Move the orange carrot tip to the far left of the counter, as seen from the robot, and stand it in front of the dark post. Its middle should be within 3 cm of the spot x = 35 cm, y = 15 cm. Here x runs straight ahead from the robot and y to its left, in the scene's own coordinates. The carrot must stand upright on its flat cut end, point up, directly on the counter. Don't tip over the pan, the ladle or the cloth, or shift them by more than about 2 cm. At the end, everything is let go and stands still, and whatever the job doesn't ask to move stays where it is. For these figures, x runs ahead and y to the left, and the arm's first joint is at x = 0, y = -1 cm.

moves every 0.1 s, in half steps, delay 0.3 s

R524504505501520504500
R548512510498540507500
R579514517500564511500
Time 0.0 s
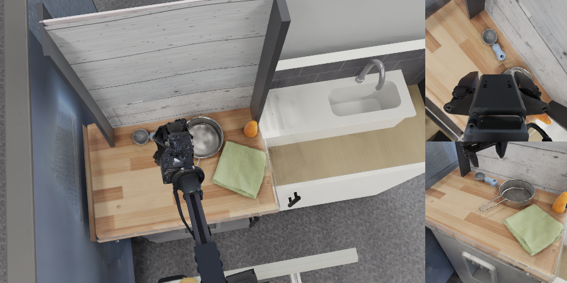C572 R480693309479593530452517414056

R607516524501582516500
R621520525502588517500
R621520525504586516500
R618526522502584514500
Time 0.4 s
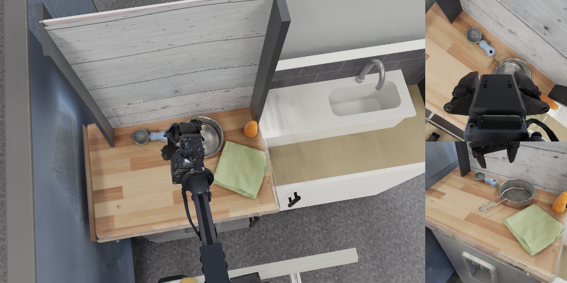C572 R487695311482591537427513433056

R620530520502584514500
R597538517501564510500
R577538513500544506500
R548536508498524504500
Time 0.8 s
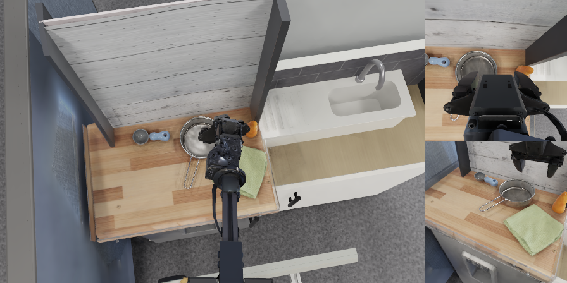C572 R509696317497588548401503487056

R530532505497512503500
R517522501496506501500
R511512500
R508508500
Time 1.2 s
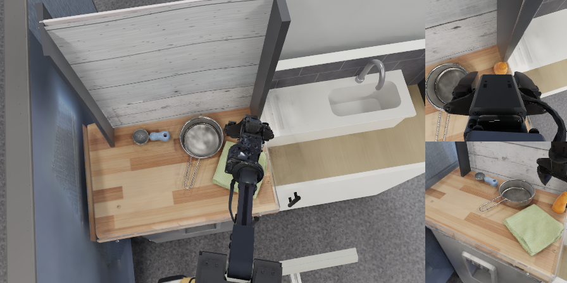C572 R520702319506587549401499513056

R508508500
R509510498
R509508498
R506508500
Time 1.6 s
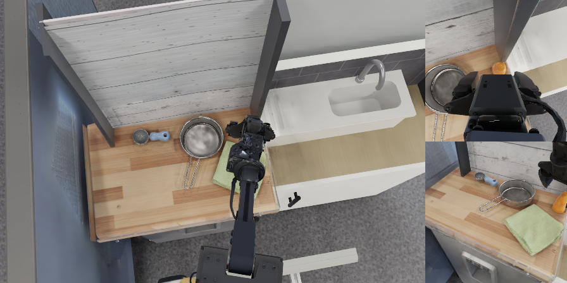C572 R521703320506587548401500514056

R503504500
hold
hold
hold
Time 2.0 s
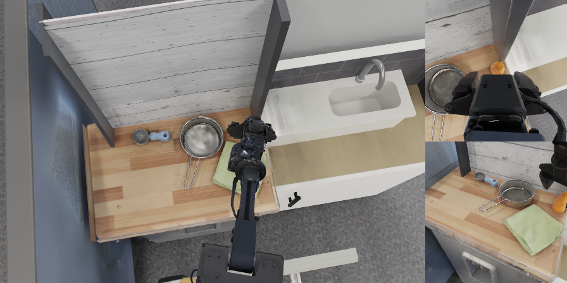C572 R522704320506588547401500514056

R504512507
R506526516
R505534517500500500494
R504534516500500500494
R501524510500500500486
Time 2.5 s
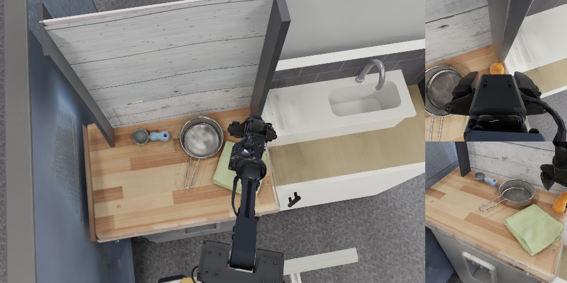C572 R523706321507588547401500515056

R500516506499500501489
R497506503500500500460
R500502500500500500460
R500500500500500500473
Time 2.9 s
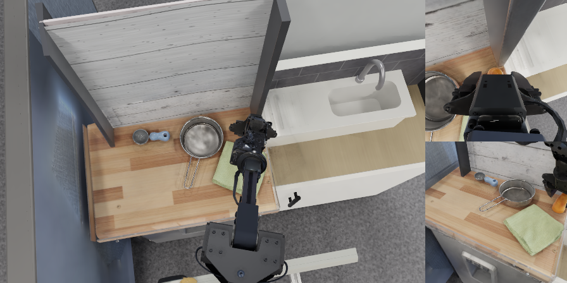C572 R523711323507588547401500515043

R500500500500500500480
R499502499500498500481
R500500500500498500480
R500484500
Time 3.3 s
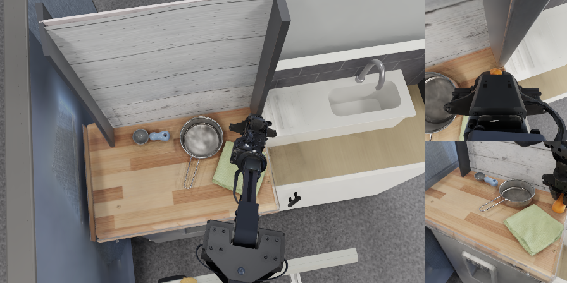C572 R523711324507588547401500515020

R500470497
R496454496
R493440495
R492446497
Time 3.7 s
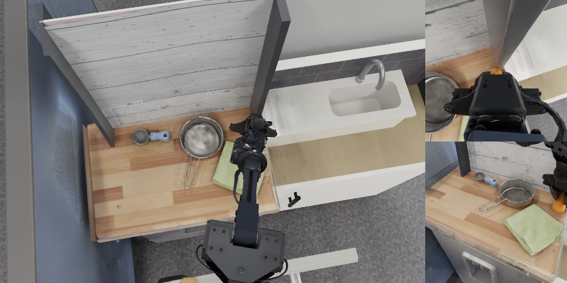C572 R523711323507588547401500515020

R489458494503496497490
R489476497
R492488500
R493496498
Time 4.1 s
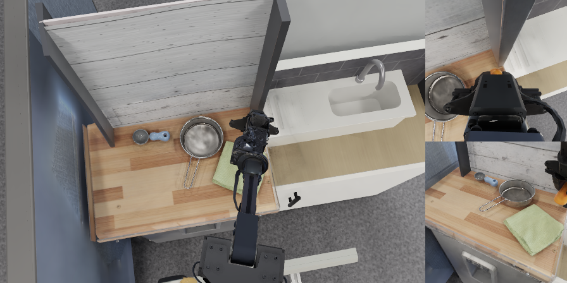C572 R523703322507588547401499517020

R493496498
R492496500
R492494500
R494496500
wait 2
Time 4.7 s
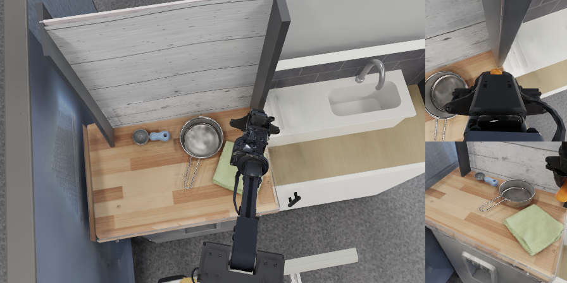C572 R523701322507588548401499517020

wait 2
R475498493499492501490
R451496488496484501490
R420494484493476501490
R399498476489472502490
R386498474490466501490
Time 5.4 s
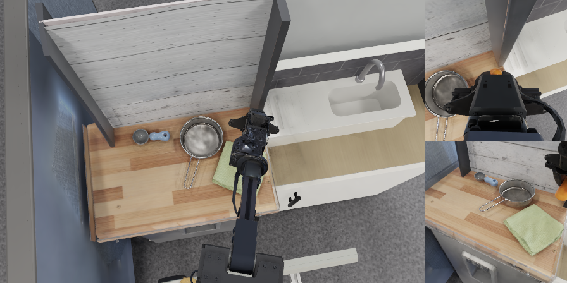C572 R521700322507587548401500514020

R381498474490464501490
R377502470489462500490
R378502471487460498490
R375500471489460497490
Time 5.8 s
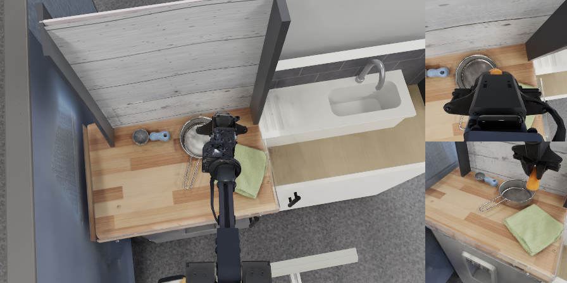C572 R503698318497590543400499494020

R377500473492462497490
R375502471492462497490
R379508470487462495490
R393516473490468495490
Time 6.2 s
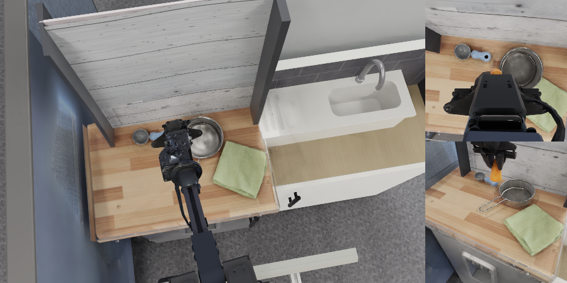C572 R480698312488594533405499469020

R412526478493474495490
R445544485493484495490
R472558493494492497490
R492556500
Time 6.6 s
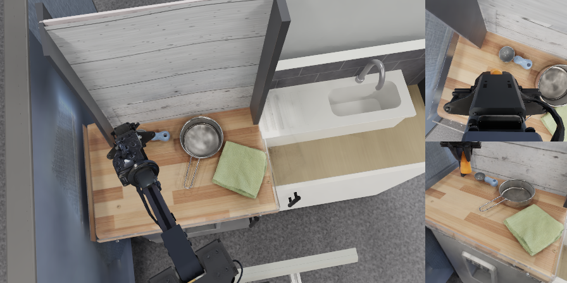C572 R459698307484596525414499448020

R499548499
R501538499
R503534497
R503526497496502498490
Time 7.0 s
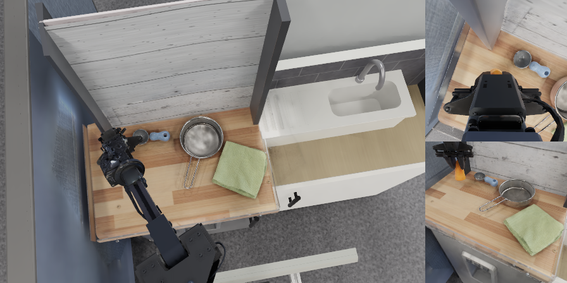C572 R454706307485596522417499444020

R501518499
R501514499
R500512500
R499510499500502500515
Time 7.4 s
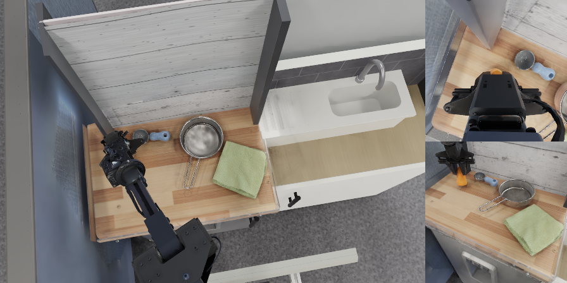C572 R454710307485597522417500444020

R500508500500502500515
R501508499499502501512
R500508497
R501506499
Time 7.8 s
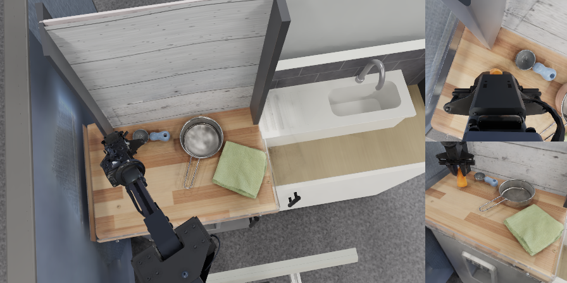C572 R454711307485597521417500444027

R501506499
R501504499
hold
hold
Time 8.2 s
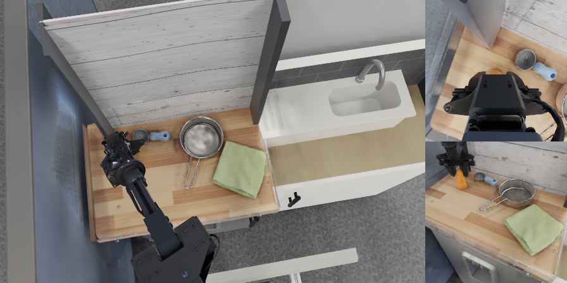C572 R454711306486597521417500444033

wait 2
R500478500
R500456500
R504436499500500500505
R510418502503502503505
R541424511504512502520
R571434518504522502518
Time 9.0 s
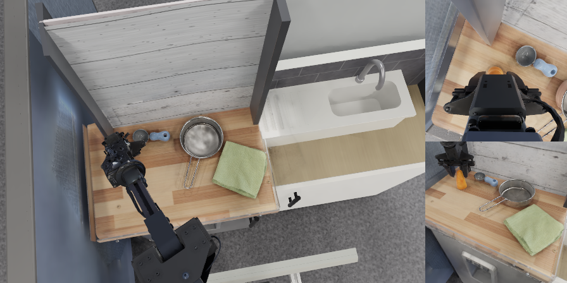C572 R455709305487597519417500444034

R592456529504530502510
R605470537503534500500
R581486523499526499500
R556490516500518500500
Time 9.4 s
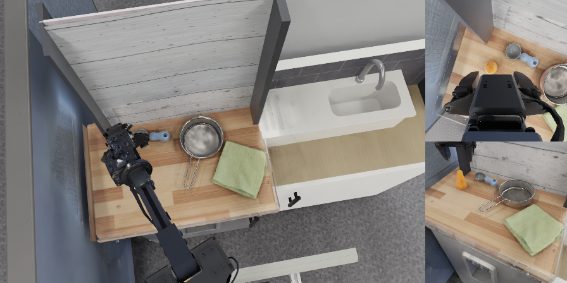C572 R461696306486597521414499449055

R530494505500510500500
R517494501
R511494500
R510494502
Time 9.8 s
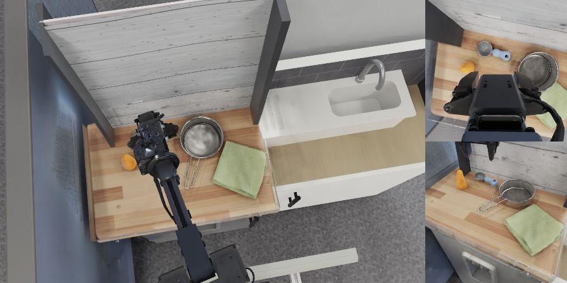C572 R473694310489597523408499462055

R511494503
R511494503
R507494502
R506496500
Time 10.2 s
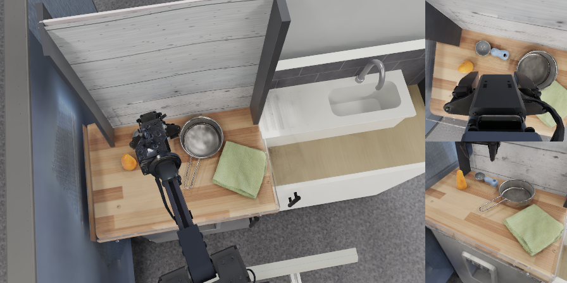C572 R473694310489597523407499463055

hold
hold
hold
hold
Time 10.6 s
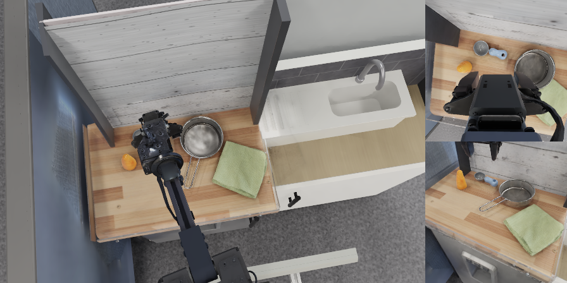C572 R474693310489597524407498464055

hold
hold
hold
hold
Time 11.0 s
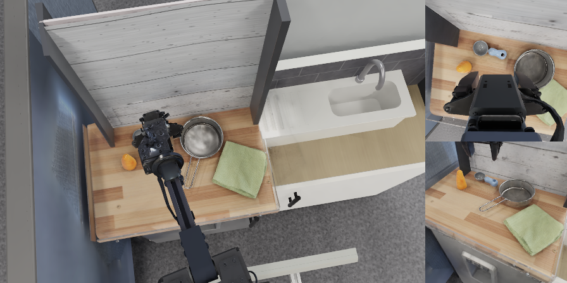C572 R474693310489597524407498464055

hold
hold
hold
hold
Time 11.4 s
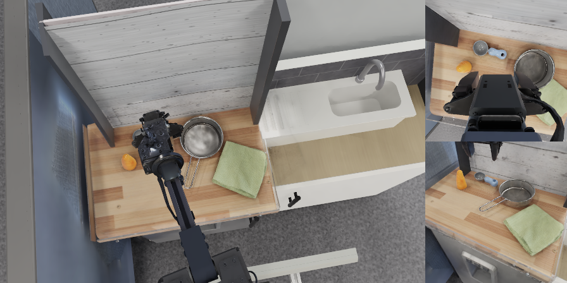C572 R474693310489597524407498464055

hold
hold
hold
hold
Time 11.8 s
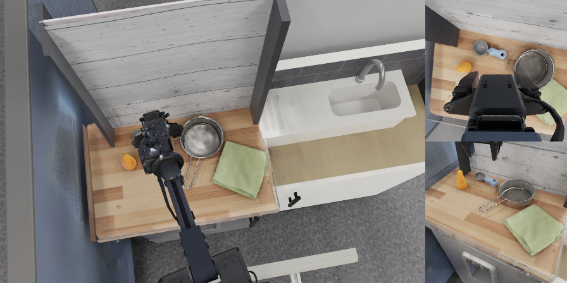C572 R474693310489597524407498464055

done
